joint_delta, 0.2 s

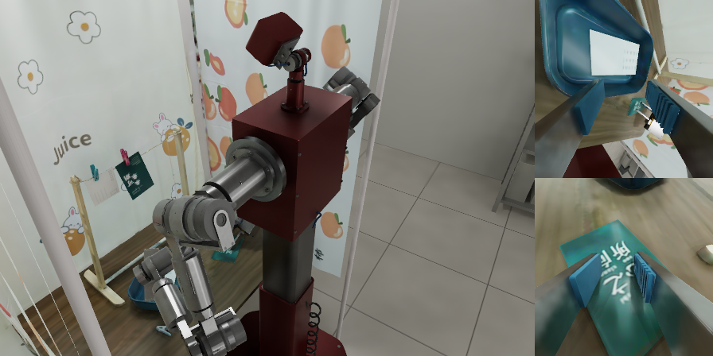R joints 122 -113 128 41 10 -68 74, 329 -104 19, 15 71 -68, 98 -20 1, 36. L joints -66 -81 113 -121 -18 58 -60, 336 218 147, 45 -51 -73, 48 -56 68, 46. Camera -437 756 1142, 46 -68 -58, -83 -56 0

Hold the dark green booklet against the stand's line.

R484496491523497479488499 L500500500500500500500501
